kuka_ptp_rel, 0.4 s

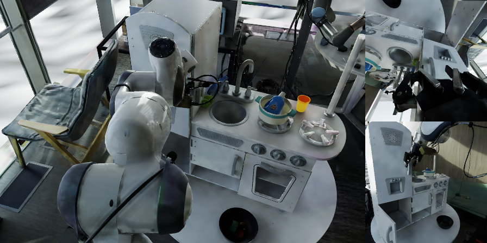R joints 10 -13 6 -125 -2 144 5, 591 154 161, 48 8 -87, -18 98 -1, 70. Camera -215 -183 853, 68 26 -69, 36 -93 0

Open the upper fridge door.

PTP_REL {A1 0.55, A2 -0.14, A3 -0.62, A4 0.02, A5 0.51, A6 -0.29, A7 -0.65}
GRIP(43.7)
